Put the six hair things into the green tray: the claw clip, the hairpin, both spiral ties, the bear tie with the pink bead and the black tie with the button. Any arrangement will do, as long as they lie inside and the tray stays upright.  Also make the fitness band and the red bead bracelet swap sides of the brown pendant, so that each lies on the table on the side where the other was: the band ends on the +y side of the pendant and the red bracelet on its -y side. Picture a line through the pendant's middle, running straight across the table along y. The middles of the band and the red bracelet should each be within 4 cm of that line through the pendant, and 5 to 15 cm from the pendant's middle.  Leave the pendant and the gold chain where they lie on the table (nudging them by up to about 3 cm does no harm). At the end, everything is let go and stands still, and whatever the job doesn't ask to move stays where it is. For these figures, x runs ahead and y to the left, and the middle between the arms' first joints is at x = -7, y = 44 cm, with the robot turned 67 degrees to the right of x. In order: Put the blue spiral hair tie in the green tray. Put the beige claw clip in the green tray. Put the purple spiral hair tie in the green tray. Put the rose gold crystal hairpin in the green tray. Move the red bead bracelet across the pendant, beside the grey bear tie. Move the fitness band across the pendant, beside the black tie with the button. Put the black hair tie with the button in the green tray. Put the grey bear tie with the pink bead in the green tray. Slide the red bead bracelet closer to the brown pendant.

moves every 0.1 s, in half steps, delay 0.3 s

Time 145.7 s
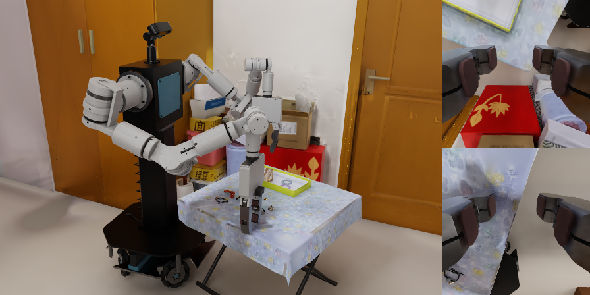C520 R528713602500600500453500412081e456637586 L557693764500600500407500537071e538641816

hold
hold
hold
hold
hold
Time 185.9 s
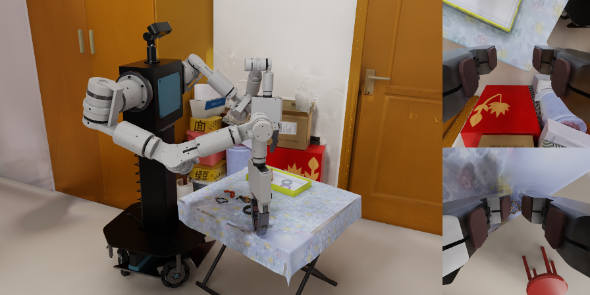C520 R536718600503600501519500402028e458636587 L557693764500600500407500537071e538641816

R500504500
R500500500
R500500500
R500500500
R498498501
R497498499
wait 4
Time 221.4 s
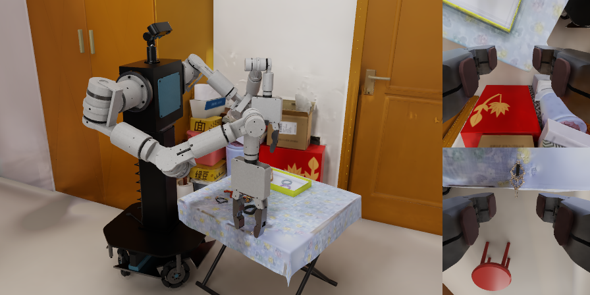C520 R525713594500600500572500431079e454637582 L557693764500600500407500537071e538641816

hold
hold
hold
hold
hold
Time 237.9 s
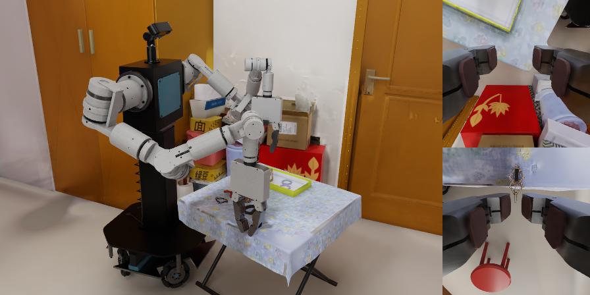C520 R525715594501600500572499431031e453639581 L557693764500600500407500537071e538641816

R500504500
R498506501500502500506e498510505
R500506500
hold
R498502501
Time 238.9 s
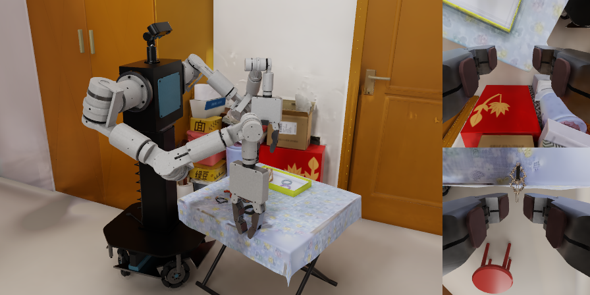C520 R524717594501600500571500429032e452640582 L557693764500600500407500537071e538641816

R500504500
R500506500
R500506500
R501504502500500500505
R501504502
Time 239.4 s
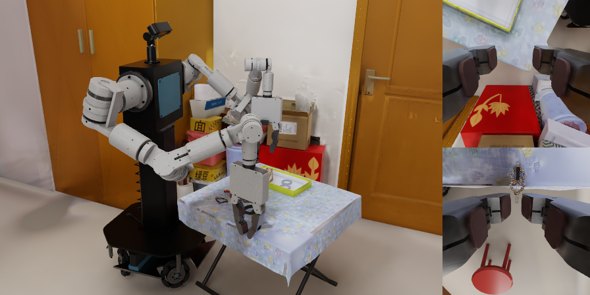C520 R524718594501600500571500429028e451641582 L557693764500600500407500537071e538641816

R500506500
R499506498
R498504501500500500505
R498506501
R500506500
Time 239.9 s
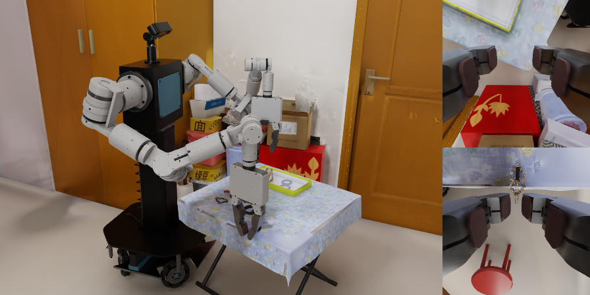C520 R524719594501600500571500429032e451642582 L557693764500600500407500537071e538641816

R500504500
R500504500500500500505
hold
hold
hold
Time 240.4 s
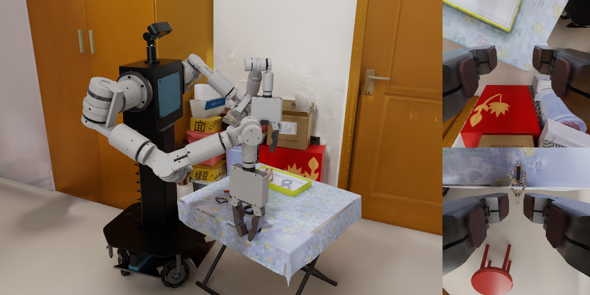C520 R524720594501600500571500429034e451642582 L557693764500600500407500537071e538641816

hold
hold
hold
R500500500500500500505
R500500500500500500505
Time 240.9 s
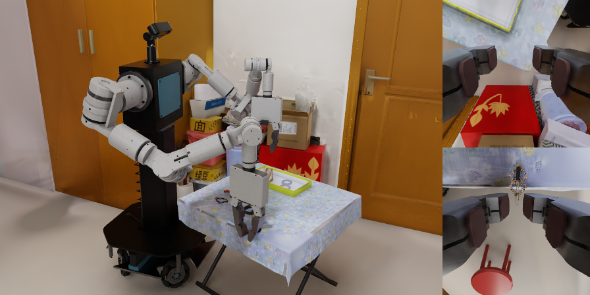C520 R524720594501600500571500429030e451642582 L557693764500600500407500537071e538641816

hold
hold
hold
hold
R500500500500500500491
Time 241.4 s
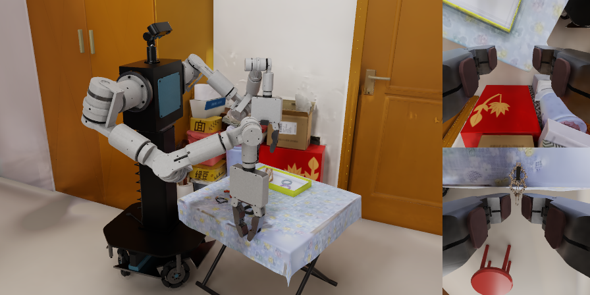C520 R524720594501600500571500429029e451642582 L557693764500600500407500537071e538641816

R500502500500500500492
R501504502500500500496
R500506500
hold
hold
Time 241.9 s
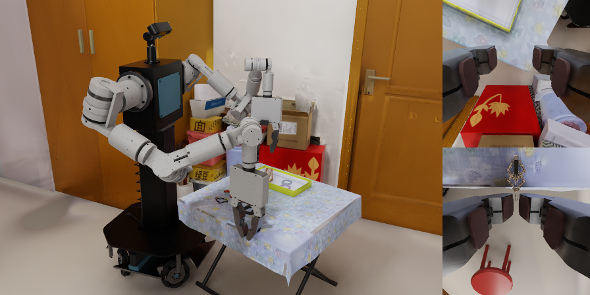C520 R524721594501600500571500429019e451642582 L557693764500600500407500537071e538641816

R500500500500500500494
R500500500500500500495
hold
hold
hold
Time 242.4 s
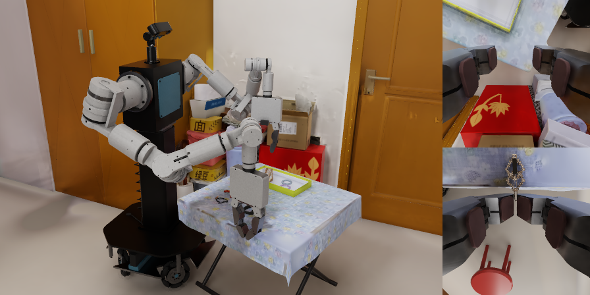C520 R524721594501600500571500429013e451643582 L557693764500600500407500537071e538641816

hold
hold
hold
hold
hold
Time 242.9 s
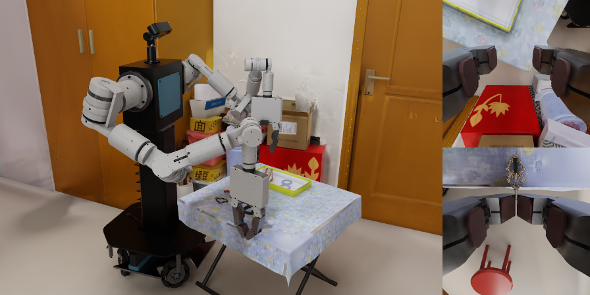C520 R524721594501600500571500429012e451643582 L557693764500600500407500537071e538641816

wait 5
R500498500
R500496500
R500492500
R500488500
R506486504
R510484511
R512486515499500498500
R514490514
R513492512499500498500
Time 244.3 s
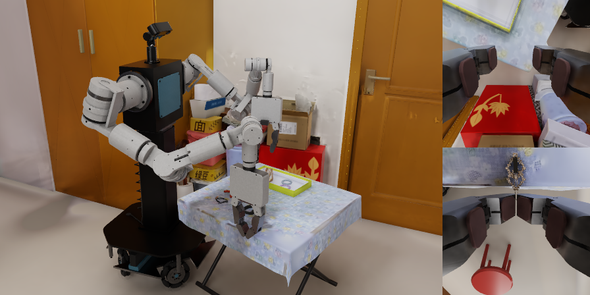C520 R524719594501600500571500429012e451642582 L557693764500600500407500537071e538641816

R511490513
R510492511499500498500
R510492509
R505496507
R506496506499500498500
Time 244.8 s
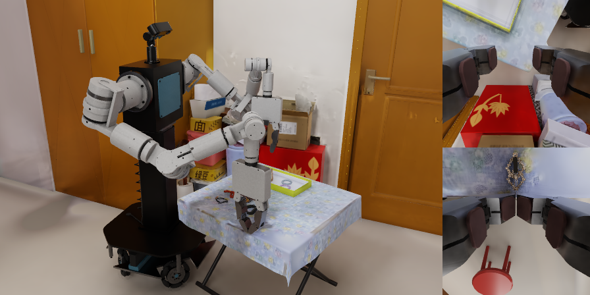C520 R527717598502600500571499429012e454640584 L557693764500600500407500537071e538641816

R506494506
R506494506499500498500
R506496506
R505496507
R504496505499500498500
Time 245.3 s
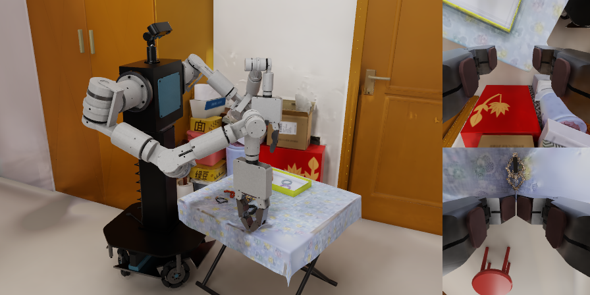C520 R529716600503600500571498429012e455640585 L557693764500600500407500537071e538641816

R504496505
R504498505
R503498503
R503496503
R503496503
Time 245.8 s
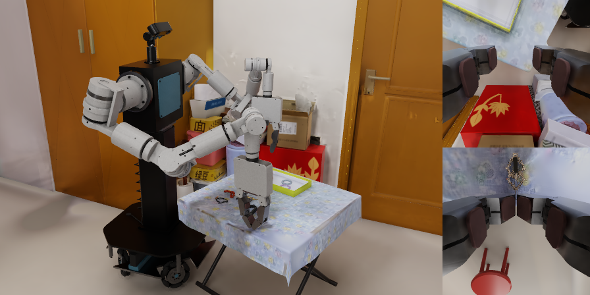C520 R531714601505600499571496430012e455639586 L557693764500600500407500537071e538641816

R503496503499500498500
R503498503
R503498503
R503498503
R501498504
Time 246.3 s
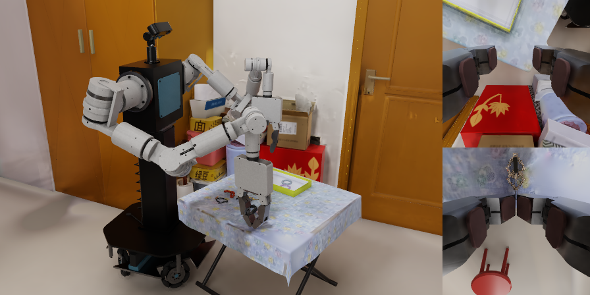C520 R531714602505600499571495430012e456639587 L557693764500600500407500537071e538641816

R501496504
R503496503499500498500
R503498503
hold
hold
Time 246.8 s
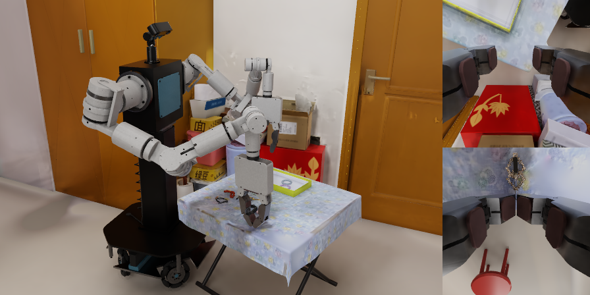C520 R532713603506600499571495430012e456639587 L557693764500600500407500537071e538641816

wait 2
R503482503
R505466507502498499500
R519458529502486495500
R531456550501476491500
R538470565502472489500
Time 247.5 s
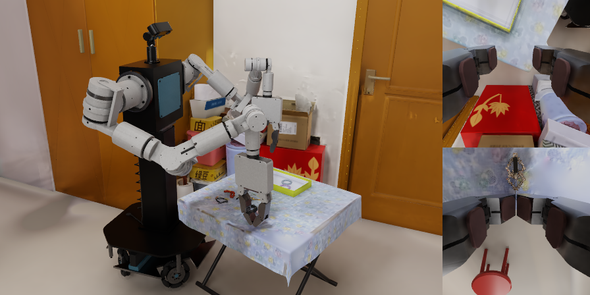C520 R532711603506600498571495430012e457638588 L557693764500600500407500537071e538641816

R543486572502470487500
R542496574502470487500
R540500575500468487500
R540500575500468487500
R540500575500470487500
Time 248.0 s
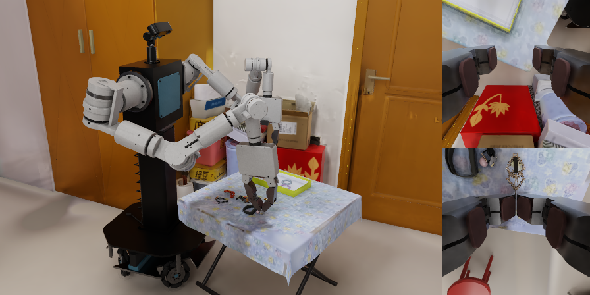C520 R542703618516599502584488448012e460635592 L557693764500600500407500537071e538641816

R541500572497470486500
R542500574497468486500
R540502575497470486500e504514535
R540500575496470484500e503514533
R540502575496470484500
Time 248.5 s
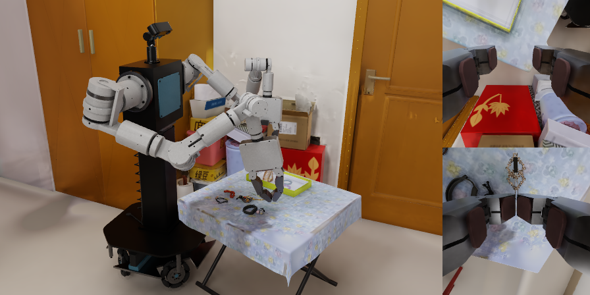C520 R554703638527596508594475475012e462637599 L557693764500600500407500537071e538641816

R540502575495472485500
R540500575495472485500
R540500575495470485500
R542500574492472484500
R540502575492472484500
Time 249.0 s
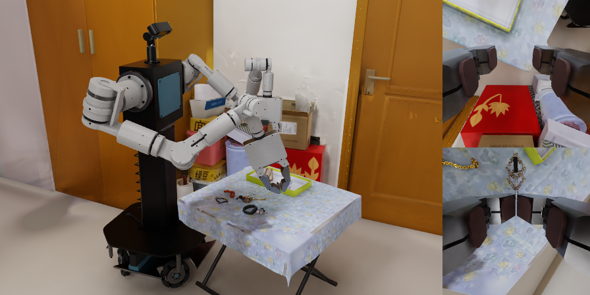C520 R565702658538591513592461504012e463640607 L557693764500600500407500537071e538641816

R540502575492472484500
R540500575491472482500
R540500575491472482500
R540502575489474483500e508488523
R540504575489474481500e508484523
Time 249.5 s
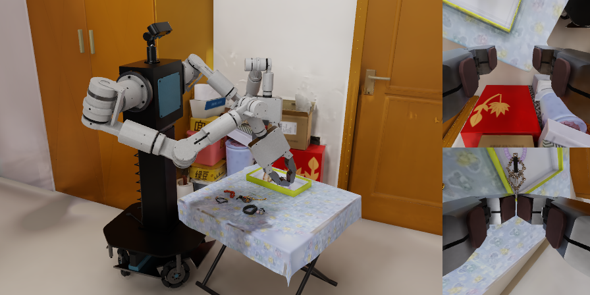C520 R577702678548586518580448531012e465640615 L557693764500600500407500537071e538641816

R539508571487474481500
R537516565488478483500
R533526560490480484500
R521532541495488491500
R500500500500500500500
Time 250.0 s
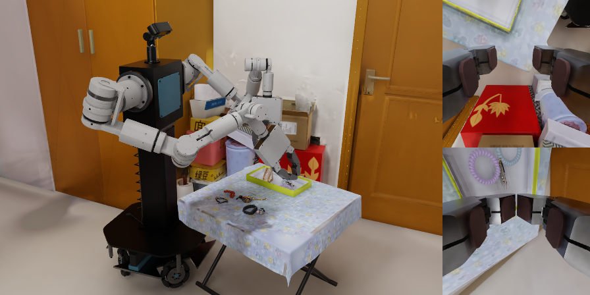C520 R588704698558578523559440554012e466639622 L557693764500600500407500537071e538641816

R500500500500500500500
R506508506
R499504504
hold
hold
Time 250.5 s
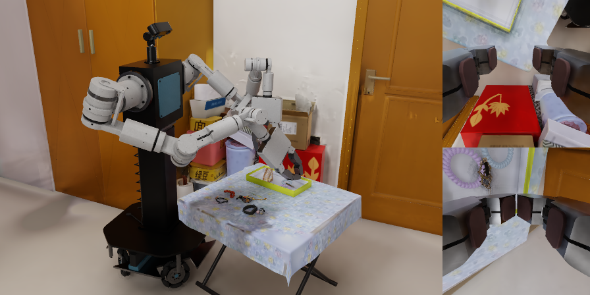C520 R592707704561576524552439560012e465640626 L557693764500600500407500537071e538641816

R488490496499500503500
R476478492500502506500
R446478486498504513506
R422482473497504520506
R410488469496506523510
R404494469496506523511
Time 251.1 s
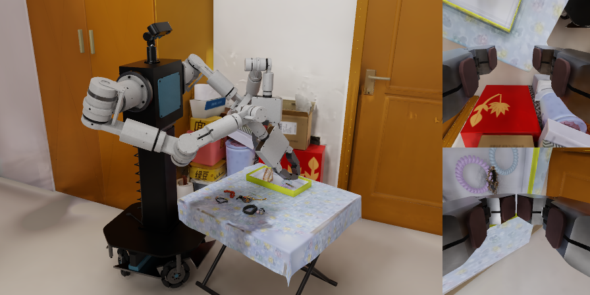C520 R587706703557579523555442561014e466639626 L557693764500600500407500537071e538641816

R402496470496506523512
R404496469494508525513
R401498468494508525511
R403498467494508524514
R404496471493506522500
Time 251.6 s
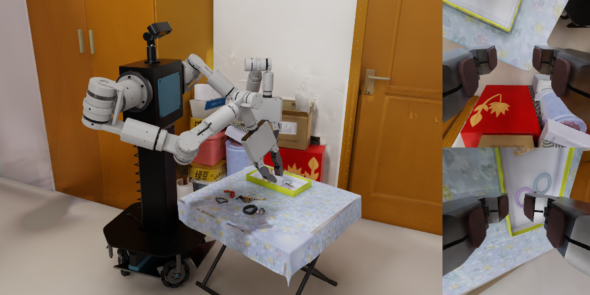C520 R561704695539591517570459559034e467635622 L557693764500600500407500537071e538641816

R402498470491506522505
R402500470492508524500
R402498470491508522500
R404510471491508522500
R407522472491508522500
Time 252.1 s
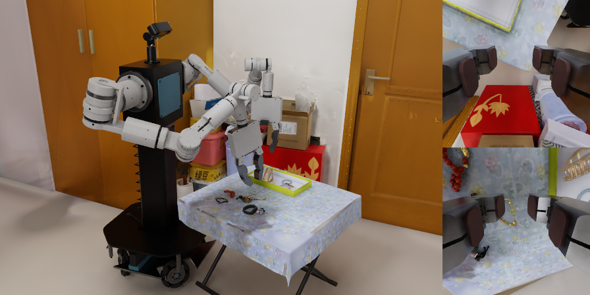C520 R534704686518598508581481555047e469633622 L557693764500600500407500537071e538641816

R440532481494506513500
R471540491498502505500
R488526496
R496506499
hold
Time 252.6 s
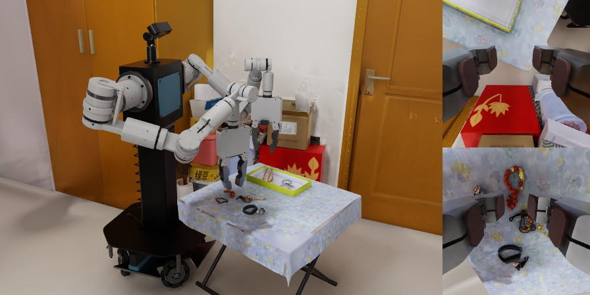C520 R512709680501600501586499551048e468635623 L557693764500600500407500537071e538641816

hold
hold
hold
hold
hold
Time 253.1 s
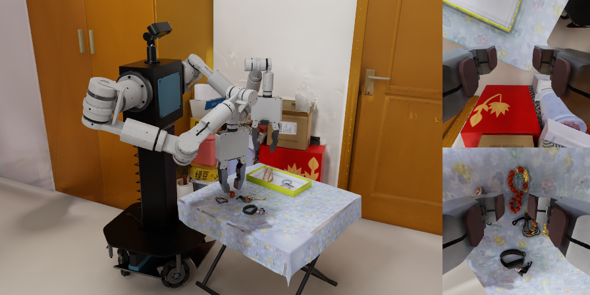C520 R511711680500600501586499551049e467637623 L557693764500600500407500537071e538641816

hold
hold
hold
hold
hold
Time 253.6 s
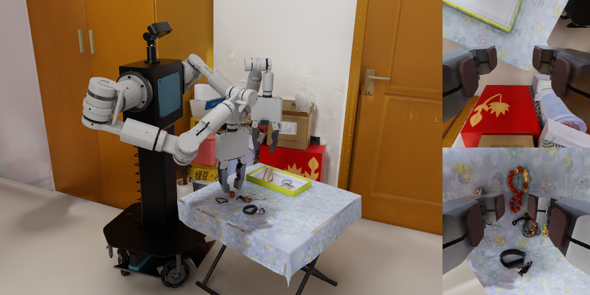C520 R511711680500600501586499550049e467637623 L557693764500600500407500537071e538641816

hold
hold
hold
hold
hold
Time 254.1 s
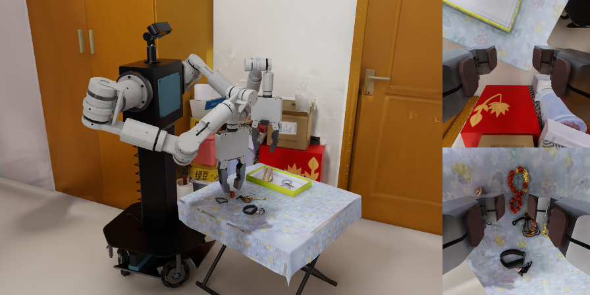C520 R511711680500600501586499550049e467637623 L557693764500600500407500537071e538641816

hold
hold
hold
hold
hold
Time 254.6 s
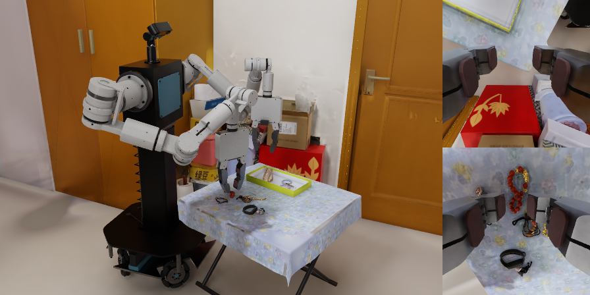C520 R511711680500600501586499550048e467637623 L557693764500600500407500537071e538641816

hold
hold
hold
hold
hold
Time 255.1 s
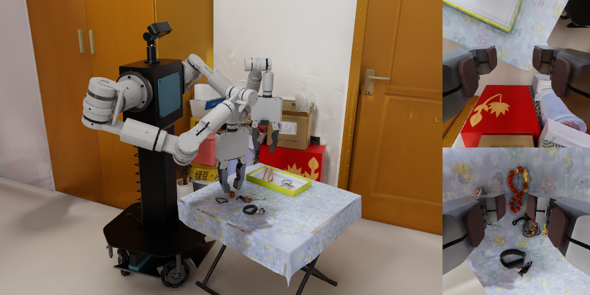C520 R511711680500600501586499550047e467637623 L557693764500600500407500537071e538641816

hold
hold
hold
hold
hold
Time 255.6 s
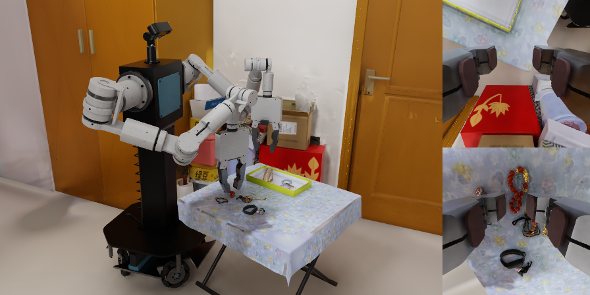C520 R511711680500600501586499550046e467637623 L557693764500600500407500537071e538641816

hold
hold
hold
hold
hold
